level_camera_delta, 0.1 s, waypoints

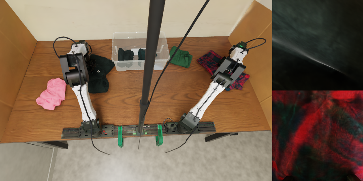R 635 862 625, 18 97 17, 65 2 -76, 45. L -302 857 590, 1 100 0, 16 0 99, 41. Camera 893, 1 89 46, 100 -1 0

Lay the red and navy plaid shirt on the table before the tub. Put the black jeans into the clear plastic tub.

R503482500500500500455 L496480514507500502459
